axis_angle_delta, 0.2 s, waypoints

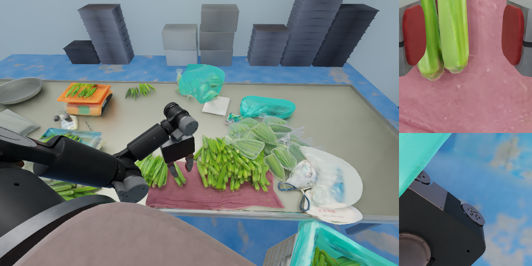R 143 -562 66, 0 0 -100, -79 -61 0, 106. L 408 356 55, -1 0 -100, 82 -58 -1, 56. Base. Head 30 48. Camera 66 41 862, 57 34 -74, 51 -86 -1

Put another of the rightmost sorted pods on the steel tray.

right position: 0.0 0.0 0.0; rotation: -0.20 0.76 -0.62 0.1; gripper: 10.6
left gripper: 5.6
base: 0.0 0.0 0.0
head: -0.2 -0.1
